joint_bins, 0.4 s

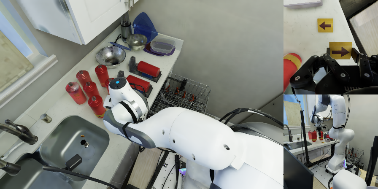R joints 16 -17 65 -134 17 126 -82, 484 -67 118, 0 0 -100, -88 47 0, 55. Camera 249 197 878, 25 -50 -83, -89 -45 0

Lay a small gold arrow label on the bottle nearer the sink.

93 146 151 140 111 127 186 116
